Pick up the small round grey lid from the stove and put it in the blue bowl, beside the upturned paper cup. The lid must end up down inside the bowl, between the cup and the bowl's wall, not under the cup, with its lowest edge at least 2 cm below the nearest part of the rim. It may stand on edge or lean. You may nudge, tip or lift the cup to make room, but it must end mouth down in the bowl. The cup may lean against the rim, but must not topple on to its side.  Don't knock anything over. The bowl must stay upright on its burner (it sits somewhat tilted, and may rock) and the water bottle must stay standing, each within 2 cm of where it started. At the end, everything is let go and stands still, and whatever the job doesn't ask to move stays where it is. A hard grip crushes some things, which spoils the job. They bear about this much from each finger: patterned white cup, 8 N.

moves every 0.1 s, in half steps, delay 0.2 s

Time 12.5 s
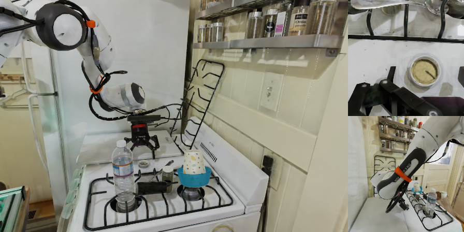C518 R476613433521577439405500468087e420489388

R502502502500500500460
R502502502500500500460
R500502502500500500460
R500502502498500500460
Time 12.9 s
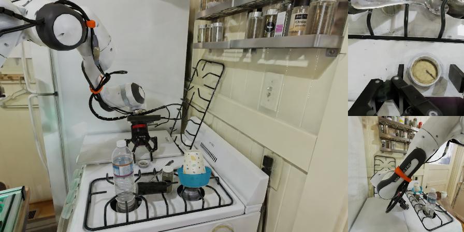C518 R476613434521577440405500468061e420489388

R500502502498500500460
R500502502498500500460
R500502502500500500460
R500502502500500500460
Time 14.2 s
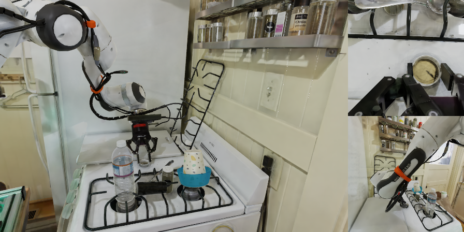C518 R478612435521577440405501468042e420489387

R558348512541502516490
R562346510547502518490
R562352506551500518490
R567366485551500518490
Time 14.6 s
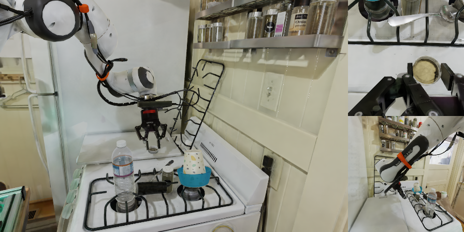C518 R487596439517586451405502469042e419484381

R571380469551500518490
R566406449547500516490
R560430440543498512490
R550446436538498511490
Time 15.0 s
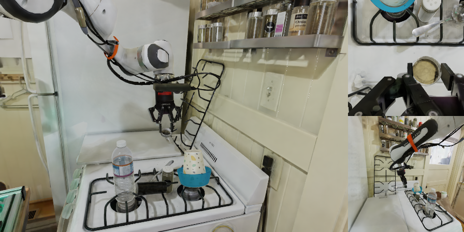C518 R500578437509596473404501472042e418476370

R539460430536498511490
R533466425534498511490
R533468421534498509490
R531470415536498507490
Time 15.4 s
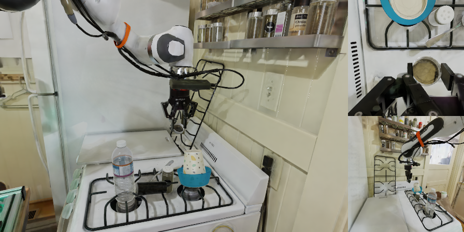C518 R511571428502600491404500473042e418473361

R529472413536498507490
R527474411536498507490
R525478409534500507490
R525484409534500505490
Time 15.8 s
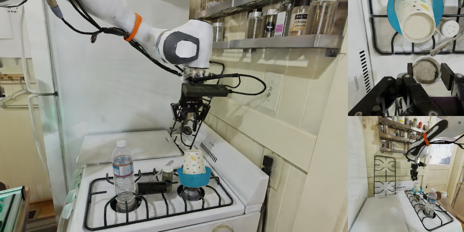C518 R518568416497600508404499473042e419472355

R523486409536500505490
R519506417536500505490
R515520427534500505490
R510532442532500505490
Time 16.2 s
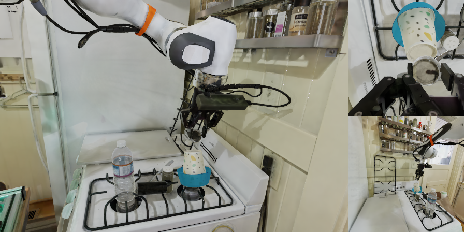C518 R524568403492597524403499474042e420471349

R506530460526498505490
R503530480522498503490
R500526494518498501490
R498520502516498499490
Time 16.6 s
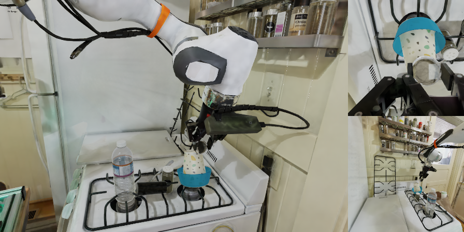C518 R527574393489592537403498475042e423473344

R498516504516500499490
R500512502514500497490
R500510500512500498490
R500508498512500498490
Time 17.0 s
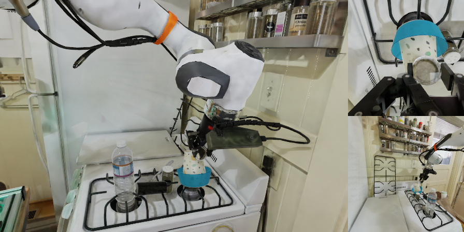C518 R527579393486589543403497474042e426475343

R498508500512500498490
R500506500512502496490
R500500500510502496490
R498494500508500496490
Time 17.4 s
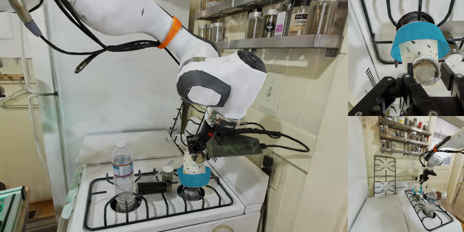C518 R527582393485588546403497474042e428476342

R498490500506500496490
R498488500506500496490
R498488500506500496490
R496488498504500496490
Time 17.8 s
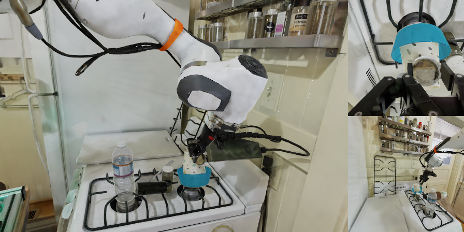C518 R527583393485587547403497475042e429476342

R496490496
R494492498
R492494498
R494496500
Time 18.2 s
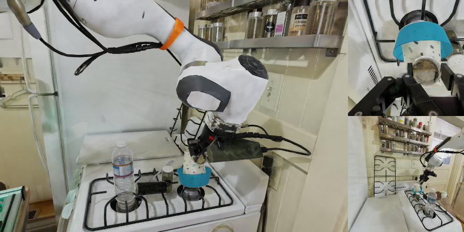C518 R528582393486586549403499474042e428476342

R496498500
hold
hold
hold
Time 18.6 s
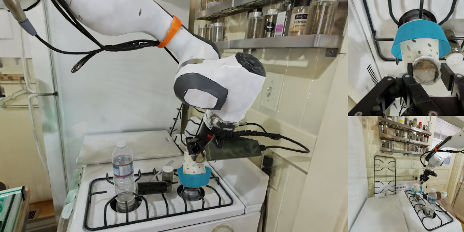C518 R526581393487586549403500474042e427475342

hold
R500518504
R500530506502498500490
R498532508
R500532508
R504530506502496502490
R506526504
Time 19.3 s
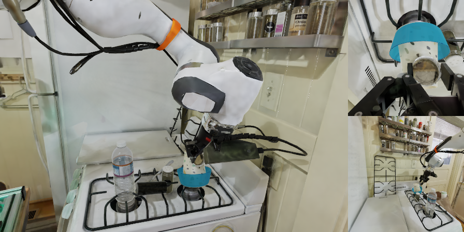C518 R526584393487586549403500474042e427475342

R508524504
R510522502
R512520500
R512520500
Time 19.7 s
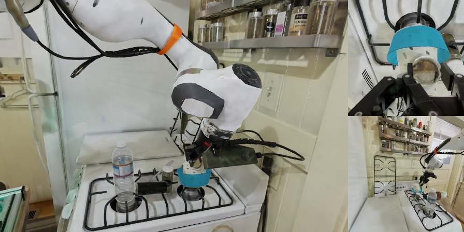C518 R525587393486586549404500473042e428476342

R512520498
R512520498
R512522498
R512518498
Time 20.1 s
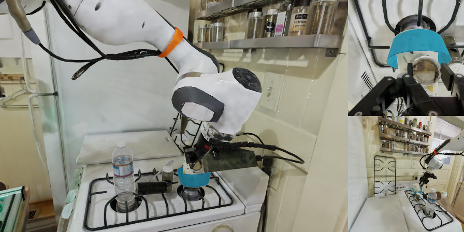C518 R525588393486586549404500473042e429477342

R510514500
R510510500
R510508502
R510506502
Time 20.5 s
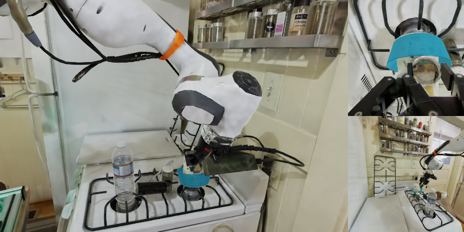C518 R525590392486586549404500473042e430478341

R510506502
R510506502
R510504502
R508502502
R506500500
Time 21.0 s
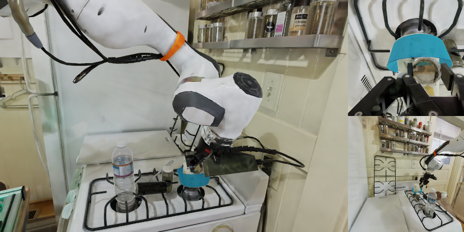C518 R526591392486586550404500473042e431478341

hold
hold
hold
R496498500
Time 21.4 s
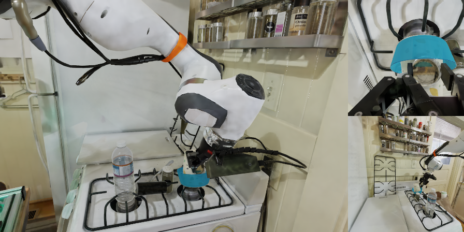C518 R527591393486585550404500473042e432479341

R494500500
R494500500
R494500500
R494500500
R496500500
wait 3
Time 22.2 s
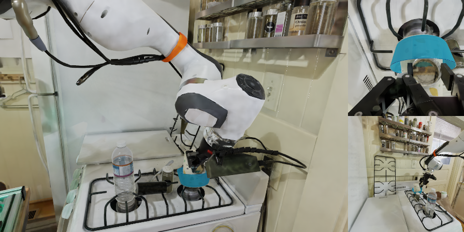C518 R527591393485585550404500473042e432479341

R498498498500500500540
R498498498500500500540
R498498498500500500540
R498498500500500498537
R498498500500500498529
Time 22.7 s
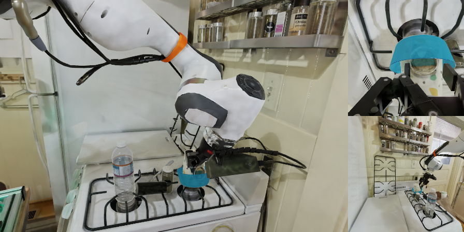C518 R527591393485585550404499473054e432479341

R498498500500502498520
R500498500500502500512
hold
hold
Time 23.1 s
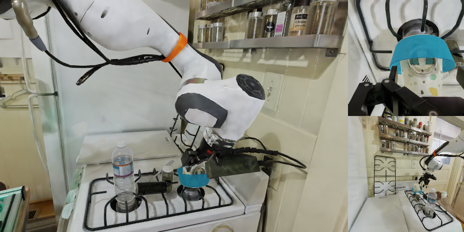C518 R527591393485585550404500472085e432479341

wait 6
R502484498
R502466496
R502438494
R500416492
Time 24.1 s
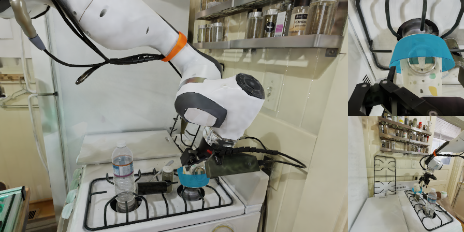C518 R527590392486585550404500473086e431478341

R500406490
R500402488
R502432490
R502462492
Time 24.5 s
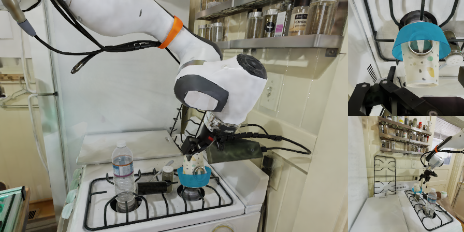C518 R527580392487586550404501474086e427475341

R502488494
R502502496
R502504496
R504504496
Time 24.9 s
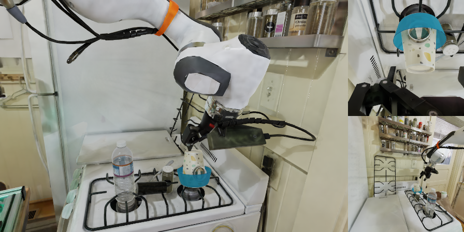C518 R527573391488585550403501474086e424473341

R508502498
R508502500
R506502502
R504502502
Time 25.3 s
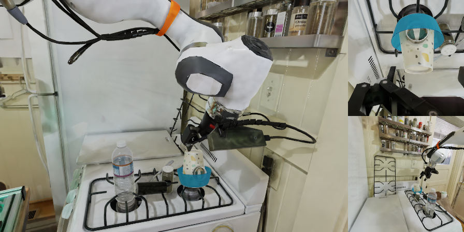C518 R527573391486585550404500474086e424473341

hold
hold
hold
hold
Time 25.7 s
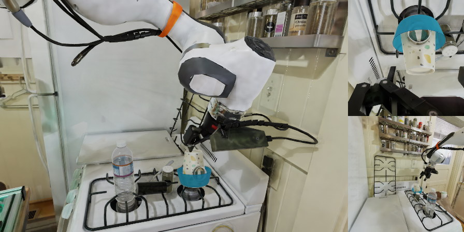C518 R527573391485585550404499473086e425474341

hold
hold
hold
hold
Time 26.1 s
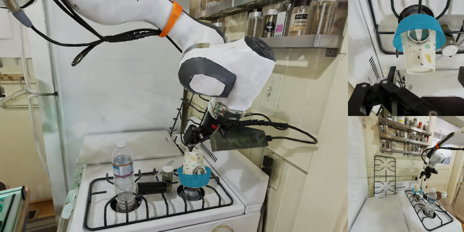C518 R527573391485585550404499473086e426474341

hold
hold
hold
hold
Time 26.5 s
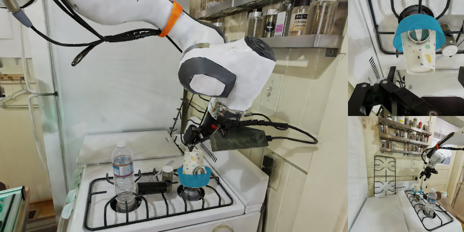C518 R527573391485585550404499473086e426474341

hold
hold
hold
hold
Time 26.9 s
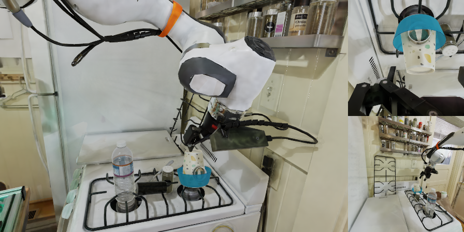C518 R527573391485585550404499473086e426474341

done
